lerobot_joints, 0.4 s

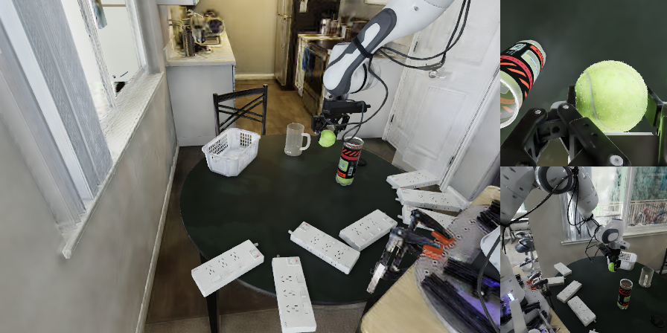R joints -21 43 6 -105 -7 149 19, 623 -163 248, 2 0 -100, 47 88 1, 64. Camera 56 644 738, 66 -51 -55, -60 -80 1
{"j1.pos": -20.6, "j2.pos": 43.1, "j3.pos": 5.9, "j4.pos": -104.9, "j5.pos": -7.2, "j6.pos": 148.9, "j7.pos": 19.0, "grip.pos": 73}

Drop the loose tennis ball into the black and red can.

{"j1.pos": -27.8, "j2.pos": 39.8, "j3.pos": 7.8, "j4.pos": -106.3, "j5.pos": -8.7, "j6.pos": 145.5, "j7.pos": 3.6, "grip.pos": 27}
